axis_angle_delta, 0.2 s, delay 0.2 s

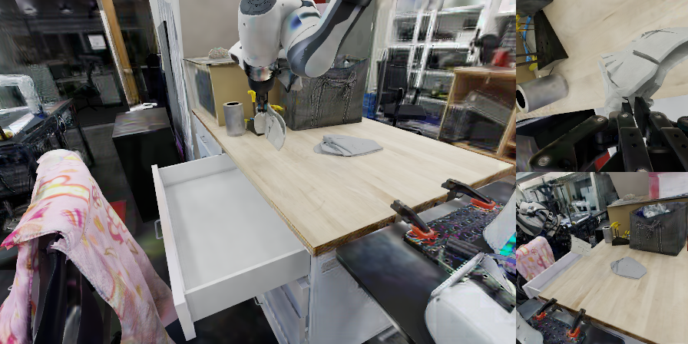R 614 242 426, 61 -26 -75, -67 34 -66, 11. Camera -109 564 629, 81 -33 -48, -41 -91 -7

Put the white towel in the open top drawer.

position: 4.0 12.8 -1.1; rotation: -0.20 -0.23 0.95 15.1; gripper: 0.0
